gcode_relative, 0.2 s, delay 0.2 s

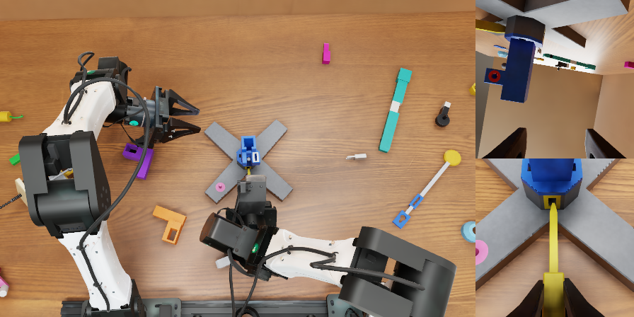R 237 1 38, 71 0 -71, 1 -100 1, 13. L 389 119 133, 1 -92 -40, 98 8 -15, 43. Camera 21 36 913, 34 -1 -94, -2 -100 0

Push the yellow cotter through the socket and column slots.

T1 G91 G1 X3.4 Y0.4 Z1.1 A0.5 B-0.6 C0.1 S0.3
